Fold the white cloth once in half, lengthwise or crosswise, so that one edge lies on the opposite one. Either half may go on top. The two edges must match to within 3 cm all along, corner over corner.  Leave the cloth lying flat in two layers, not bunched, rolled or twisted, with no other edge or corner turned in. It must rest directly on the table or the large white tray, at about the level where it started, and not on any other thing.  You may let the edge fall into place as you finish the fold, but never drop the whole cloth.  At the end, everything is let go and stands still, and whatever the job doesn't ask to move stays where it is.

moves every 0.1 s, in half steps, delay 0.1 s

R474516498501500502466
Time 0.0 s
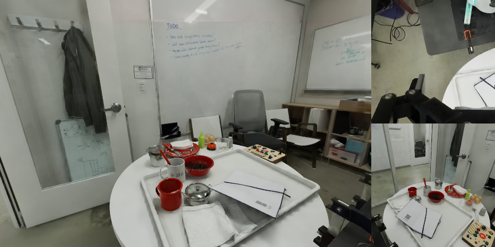C514 R634459353524595481405519474084e634407250

R448532496503500503466
R424546494503500503469
R434540493503500503478
R434544491503502503487
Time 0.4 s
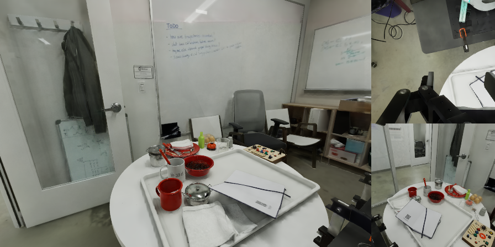C514 R628463353524595481405518473059e634407250

R430546492506502504500
R421552491506502506500
R437542490506502504500
R437544488506502504500
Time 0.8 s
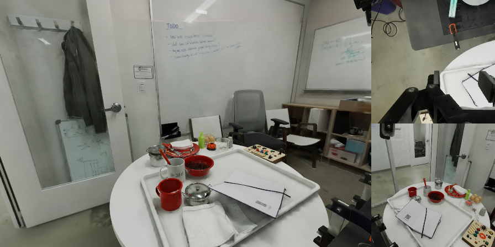C514 R618470353522596482405517473050e634407250

R432546487506504504500
R422552487506504506500
R439542487504502505500
R437546490504502505500
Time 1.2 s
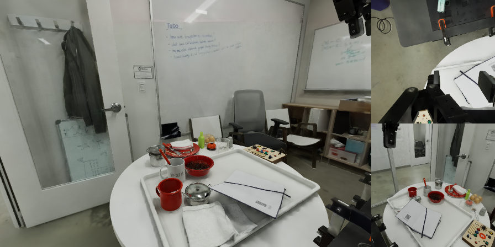C514 R608476352521597484405516473050e634407250

R434550491504502505500
R423556490504504507500
R440546491504502505500
R438548491
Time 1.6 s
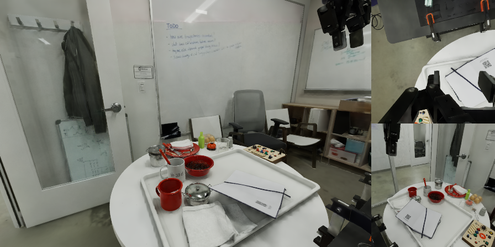C514 R599483351518597486405514473050e634406251

R434550493504504505500
R425558490504504505500
R442546490
R440550491501502504500
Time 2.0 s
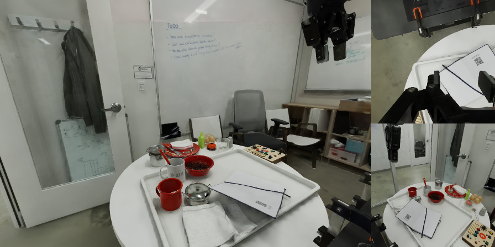C514 R590490351517598488404513474050e633405253

R436552492502502506500
R427560491502504506500
R442548490
R441552488501504504500
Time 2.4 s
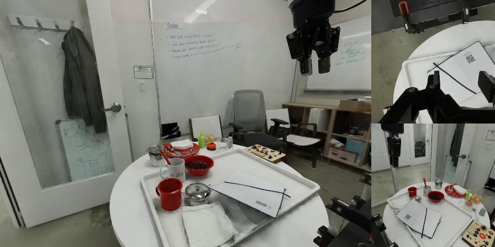C514 R581498350515598489404512474050e631404257

R435554490504504505500
R429562490504502505500
R444548490
R444552490501502504500
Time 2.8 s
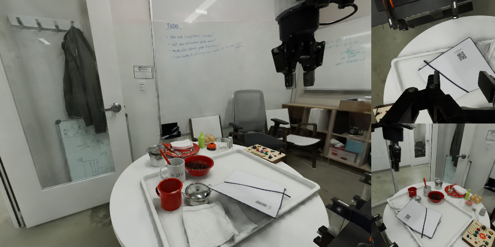C514 R572506349513599491404510474050e629402261

R438556491502504506500
R431564490502504506500
R446552489
R443554488
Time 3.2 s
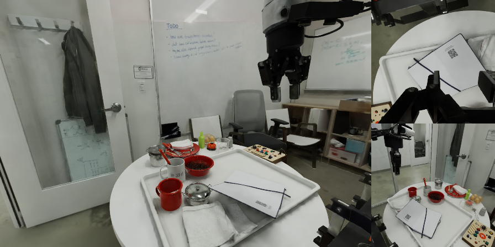C514 R564514349511599493404509474050e625401267

R439556489499504504500
R429564490502504506500
R444552490501504504500
R442554490499504504500
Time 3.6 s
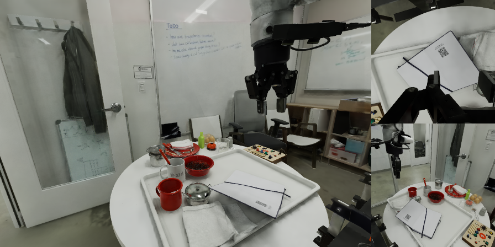C514 R555522348510599494404508475050e620400274

R438558491499504504500
R430564492502502506500
R442550492
R441552495
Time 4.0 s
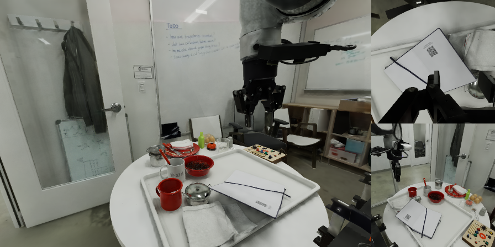C514 R548531347507600495403506475050e615400281

R438556498501502502500
R430564500503502503500
R442552498
R442556497
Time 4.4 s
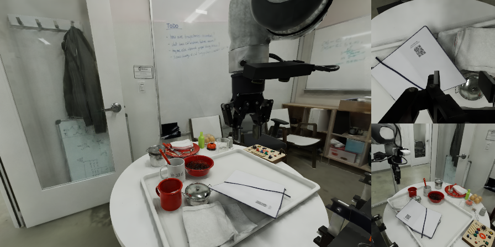C514 R540539346505600497403504476050e609401290

R439560500501502502500
R430568500503502503500
R444554498
R442560497501502502500
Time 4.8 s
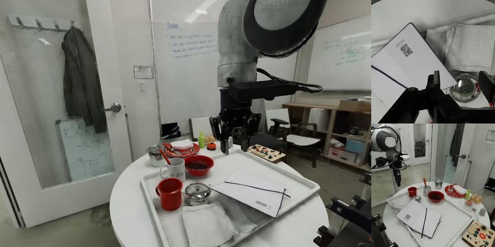C514 R532547345503600498403503476050e603404299

R438562498501502504500
R432570500
R448556501
R446562503501502502500
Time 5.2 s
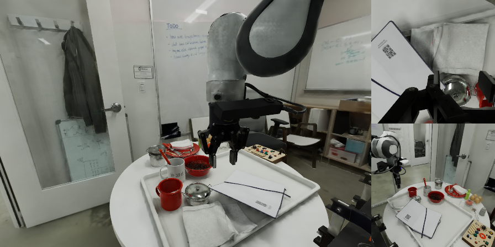C514 R524556344501600499403501476050e596408308

R443566507
R436574505504502501500
R449560505
R448564503
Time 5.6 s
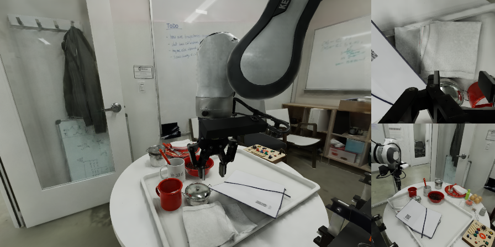C514 R516565343500600499403500476050e588414315

R445568506
R441576507
R452564508
R456572507
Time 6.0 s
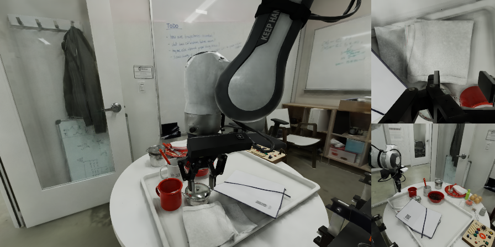C514 R509574342500600499403500476050e580421319

R456576508
R456580508
R463570508
R469566508
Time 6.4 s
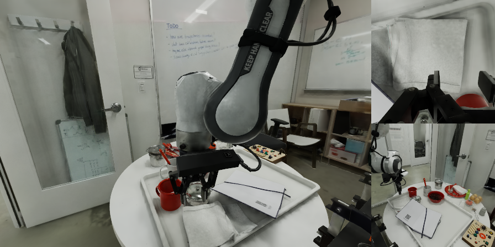C514 R504584342500600499403500476050e573430322

R476556510
R480548511
R484542510
R488534508
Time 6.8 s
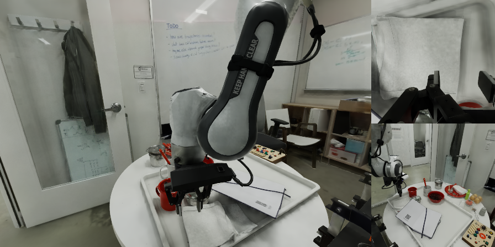C514 R501591342500600499403500476050e568436323

R490530508
R490526508
R492524507
R492524507
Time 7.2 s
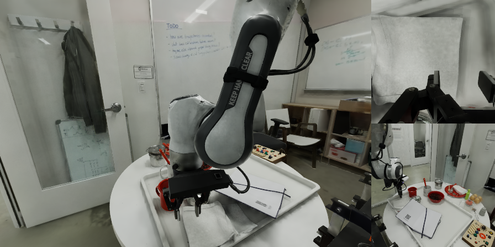C514 R499595342500600499403500476050e565440324

R494522508
R496516508
R496510508
R498506507
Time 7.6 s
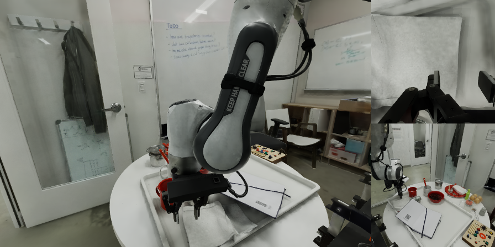C514 R499598342500600499403500476050e564442324

R498504507
R500504506
R499504504
R501504502
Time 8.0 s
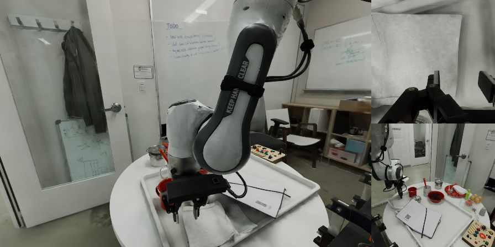C514 R498598342500600500403500477050e564442324

hold
hold
hold
hold
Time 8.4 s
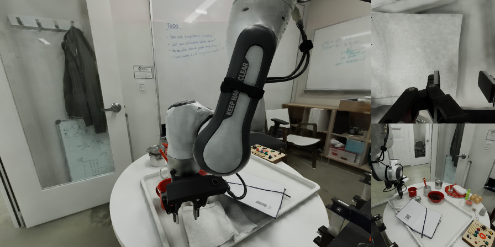C514 R498599343500600500403501477050e563443323

hold
R502504499
R501510497
R501510497
R501514496
R501516496
R499514496
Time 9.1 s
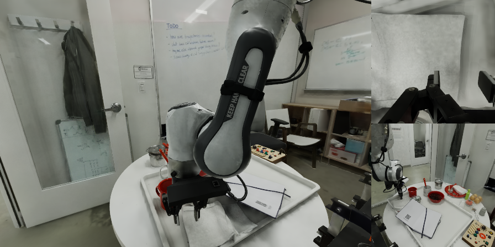C514 R499600342501600500403501477050e563444324

R499516496
R499516496
R499514498
R499516496501502502500
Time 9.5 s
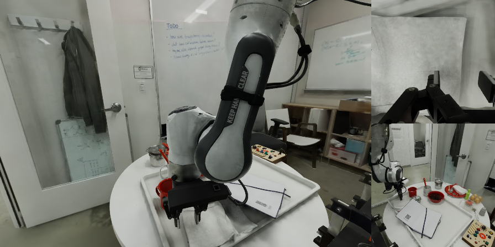C514 R499602342501600500403501477050e562445324

R499516496
R499514496
R499514498
R497514499
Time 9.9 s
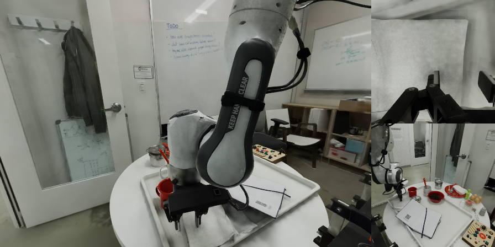C514 R500604341501600500403501477050e561447323

R498516501
R498518501
R498518501
R498520501
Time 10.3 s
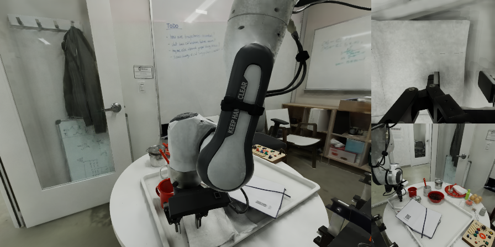C514 R500606341501600500403501477050e560448324

R497522499
R497526499
R500500500
R500500500
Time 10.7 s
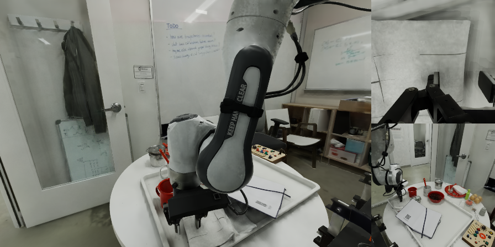C514 R499607341501600501403501477050e560449323

hold
hold
R502500499500500500460
R502500499500500500460
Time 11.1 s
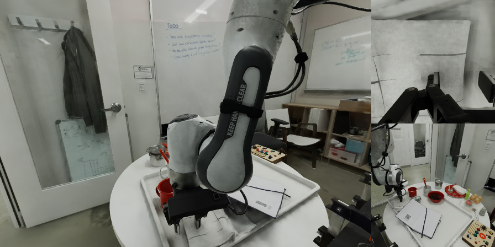C514 R499607341501600501403501477049e560449323

R502500499500500500460
R501500497500500500462
R501502496500500500471
R502502493500500500480
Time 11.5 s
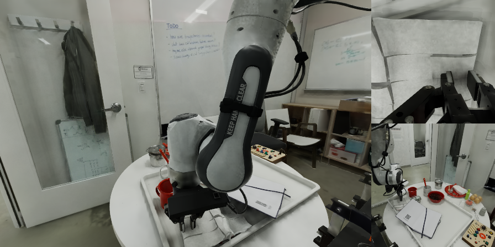C514 R499606342500600501403500478016e560448323

R506504494499500498489
R507504496499500498491
R507504496497500499491
R507504496497500499491
R507504496
R505504496
R505504496
R505504496
R495472491499496498491
R484442484499492498491
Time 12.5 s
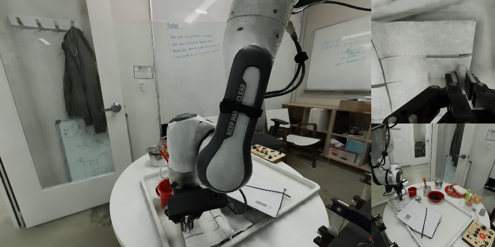C514 R499606342500600501403500477010e560448323

R476406479499486498491
R469374477499482498491
R468350479499478498491
R471338482499476498491
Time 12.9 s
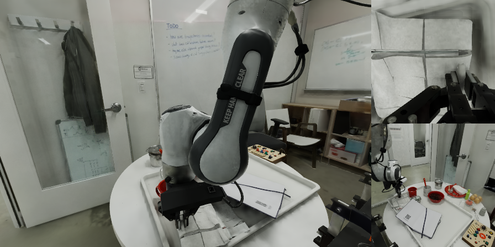C514 R494599339500600501404501473010e561443321

R478336486497476499491
R485338486497474499491
R492346488497478499491
R496352489497484499491
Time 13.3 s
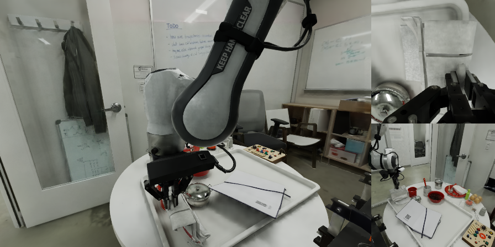C514 R488578337500600502408501462010e568432318

R502370489497488499491
R506384492498490501491
R511418494498492501491
R511446496
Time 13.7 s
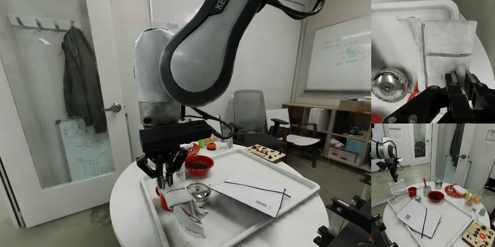C514 R486563335500600502410501457010e574424314

R511466496
R509474497
R508474497
R506472498
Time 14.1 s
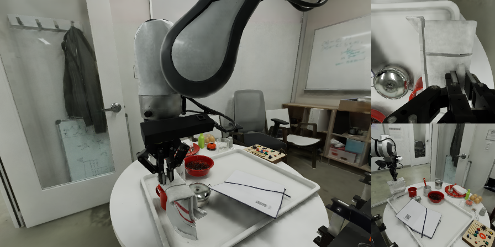C514 R487560335500600502410501456010e576421313

R504474501
R504480501
R504488499
R503496497
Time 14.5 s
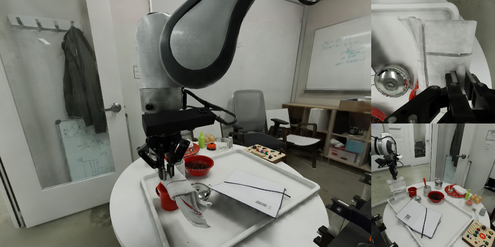C514 R487557335500600501411501455010e577420313

hold
R500504500
R496504501
R496502501
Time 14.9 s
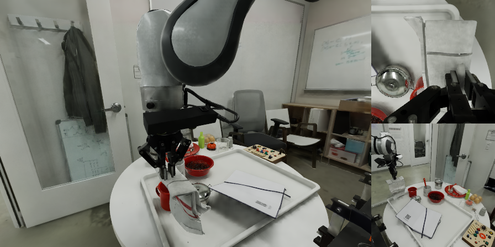C514 R488557335500600501411501455010e578419312

R496502501
R496502501
R496502501
R496502501
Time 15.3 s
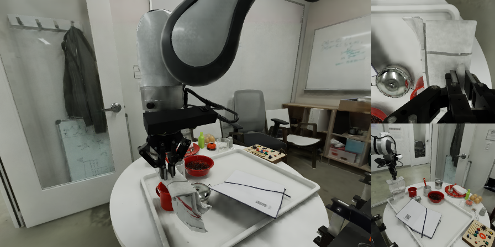C514 R488557335500600501411501455010e578419312

R496502501
R496502501
R496502501
R496502501
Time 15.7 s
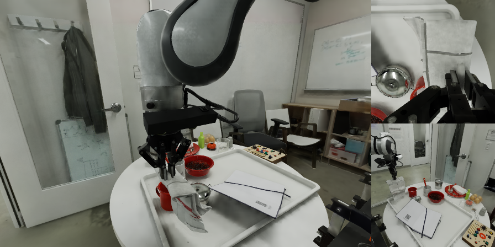C514 R488557335500600501411501455010e578419312

R496502501
R496502501
R496502501
R496502501
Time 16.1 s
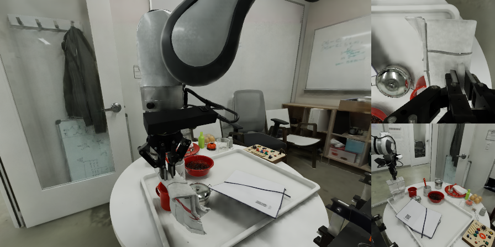C514 R488557335500600501411501455010e578419312

R496502501
R496502501
R520518514498502501491
R543534526
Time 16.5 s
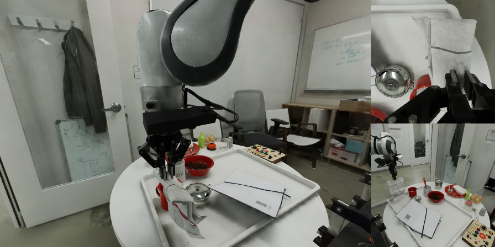C514 R488557335500600501411501455010e578420313

R558544533
R574550536
R581550534
R578544531
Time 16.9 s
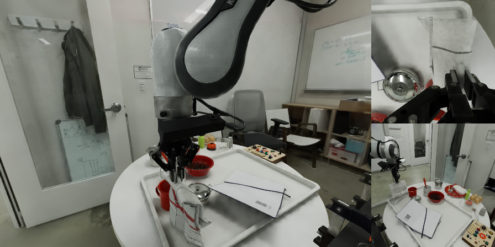C514 R495563340501600500410500457010e579421316

R577548529
R577552527
R569550523
R556564517
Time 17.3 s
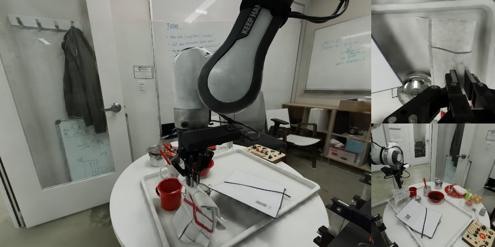C514 R505571345500600499409500458010e579422319

R544574512
R534572507
R517580501
R503586495
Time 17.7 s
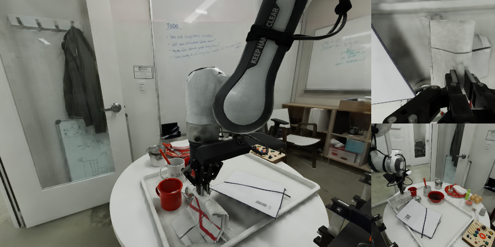C514 R512581348500600499409500458010e577427323

R494566494
R472564486
R456564481
R437556475
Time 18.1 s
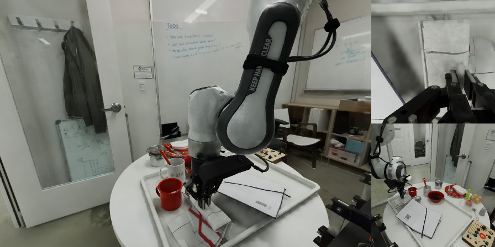C514 R512591346500600498410499457010e572434325

R423552467
R419546466
R421544468
R437540475
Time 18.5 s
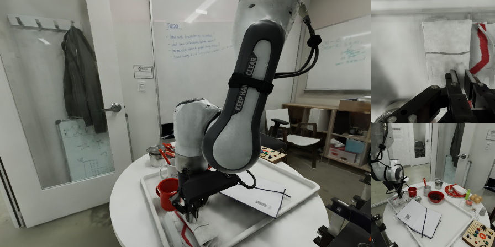C514 R501598341499600499410498456010e565441324

R449540481
R471530491
R489522498
R500514500501502496521
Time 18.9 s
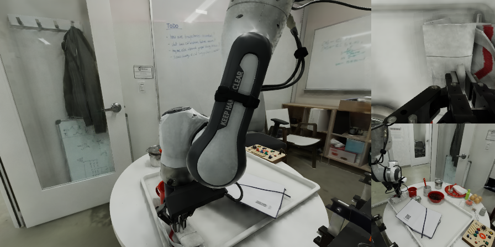C514 R493602338498600499411498455009e560446322

R504512499501502496521
R506512498501502496520
R508512497501500496512
R505506496
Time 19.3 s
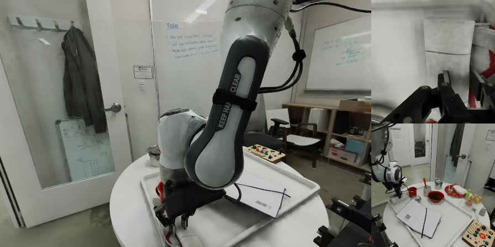C514 R493603338499600499410498456028e560447322

hold
hold
hold
hold
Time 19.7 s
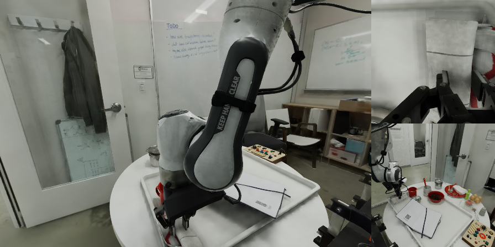C514 R493604338500600500410500456030e559448322

hold
hold
hold
R502472499500500500540
R502444499500500500540
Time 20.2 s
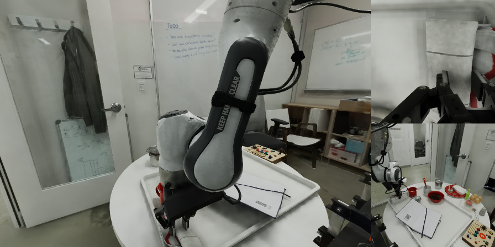C514 R493604338500600500410500456031e559447322

R502406499500500500540
R504374499500500500540
R514356497498500501534
R525348498496502501526
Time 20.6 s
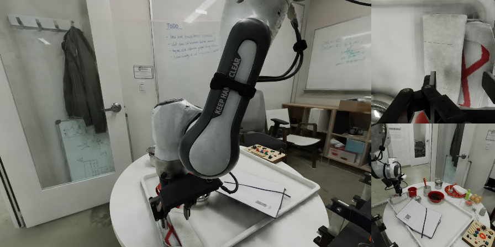C514 R491594339500600501411501455062e562442320

R534352501496502499518
R541360503496500499510
R538400500
R533438497
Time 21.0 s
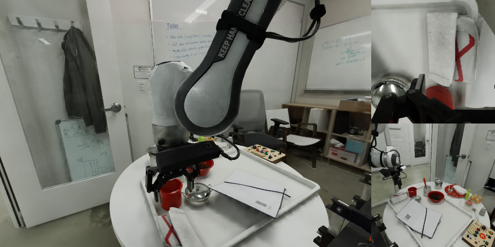C514 R492575340501600501410501457084e570429317

R525470494
R521486493
R515490495494496502500
R510488499
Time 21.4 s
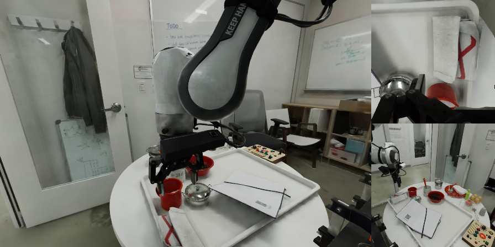C514 R495571339501600501410501457084e574425316

R503488503
R501490502
R497494499
R497498497
